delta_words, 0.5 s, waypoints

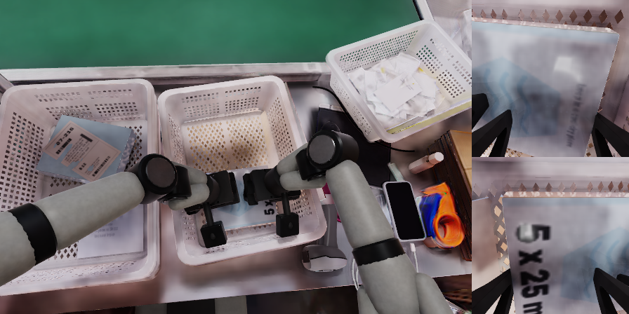R 104 642 144, -24 97 -7, -95 -25 -18, 70. L 4 642 135, 27 96 5, -94 28 -20, 70. Camera 726, 7 94 35, 100 -7 0

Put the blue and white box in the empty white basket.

R right 12 away 5 tipaway 1 tipright 2 close 1 L left 7 down 6 near 6 tipnear 1 cw 1 tipleft 2 close 1
